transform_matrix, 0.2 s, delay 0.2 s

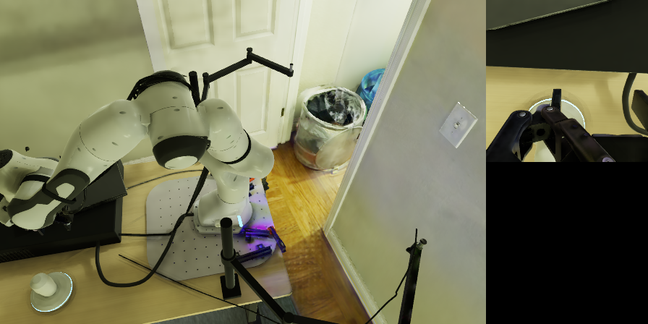R -578 -49 112, -2 -1 -100, 100 3 -2, 69. Camera -94 -653 1073, 12 62 -78, 98 -19 0
matrix: -0.031 0.999 -0.023 -0.578 0.999 0.030 -0.014 -0.049 -0.014 -0.023 -1.000 0.112; gripper: 0.069

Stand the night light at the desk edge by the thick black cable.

matrix: -0.003 1.000 0.000 -0.620 1.000 0.003 0.000 -0.160 0.000 0.000 -1.000 0.125; gripper: 0.080
